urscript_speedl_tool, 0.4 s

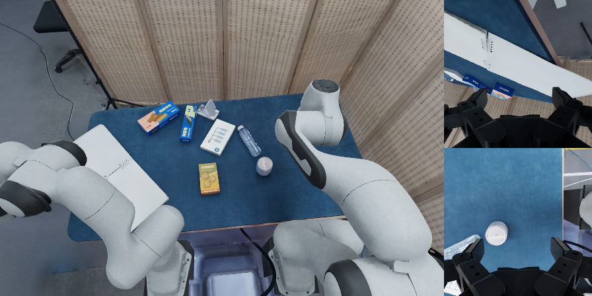R 273 819 461, 0 100 -4, 1 -4 -100, 85. L -703 1007 453, 57 58 58, -82 35 46, 85. Camera 1112, 0 87 50, 100 0 0

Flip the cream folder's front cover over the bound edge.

speedl(in_tool([0.000, 0.000, 0.000, 0.00, 0.00, 0.00]), a=5) # right
rq_move(0) # right
speedl(in_tool([0.004, -0.001, 0.002, 0.00, 0.00, 0.00]), a=5) # left
rq_move(0) # left
